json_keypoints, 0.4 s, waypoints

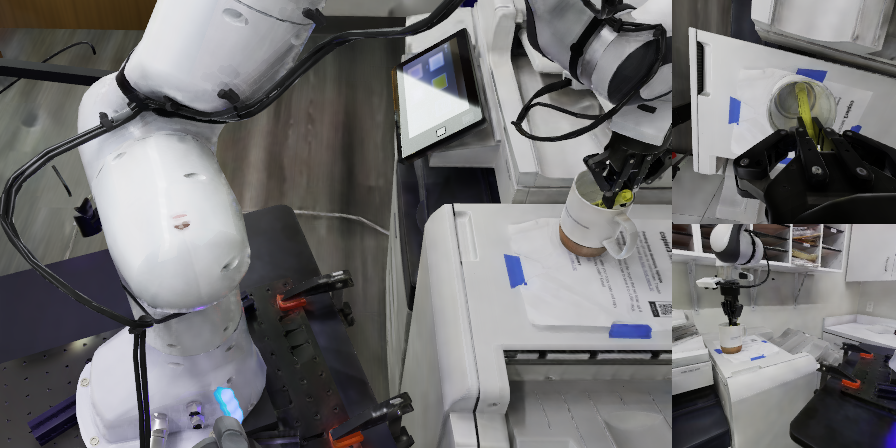R 621 57 111, 1 0 -100, 99 -16 1, 16. Camera -11 -460 839, 24 63 -74, 93 -36 0
{"arm": {"points": [619.7, 57.1, 230.8, 602.7, 59.6, 110.7, 638.6, 53.7, 111.0]}}

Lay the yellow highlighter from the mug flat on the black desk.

{"arm": {"points": [594.2, 52.3, 345.5, 575.8, 59.9, 226.7, 596.2, 59.2, 225.3]}}
